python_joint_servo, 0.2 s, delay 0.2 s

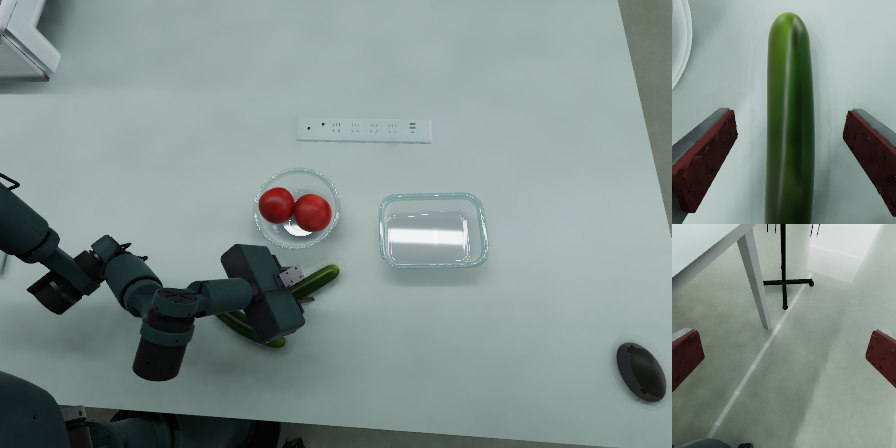R joints 74 -84 69 133 -20 -63 -157, 319 -413 106, 78 1 -62, -1 -100 -2, 86. L joints -94 -110 156 -106 38 109 -53, 380 121 50, 45 4 -89, 7 -100 -1, 55. Camera 427 -43 762, 9 32 -94, 91 -42 -6
right.servo_j([1.297, -1.469, 1.209, 2.327, -0.350, -1.096, -2.742])
right.gripper.move(0.086)
left.servo_j([-1.640, -1.925, 2.720, -1.846, 0.659, 1.905, -0.924])
left.gripper.move(0.055)

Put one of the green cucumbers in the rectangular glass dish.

left.servo_j([-1.599, -1.928, 2.694, -1.818, 0.681, 1.838, -0.910])
left.gripper.move(0.045)
